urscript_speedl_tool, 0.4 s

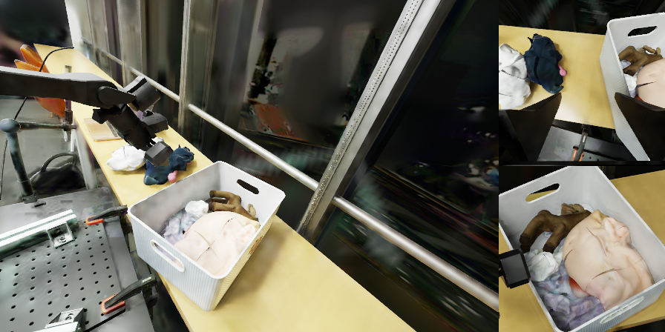R -213 337 549, 33 82 46, 79 2 -61, 85. Camera 545, 11 48 87, 98 -22 0

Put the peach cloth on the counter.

speedl(in_tool([0.013, 0.275, -0.013, -0.32, -0.12, 0.56]), a=5)
rq_move(5)
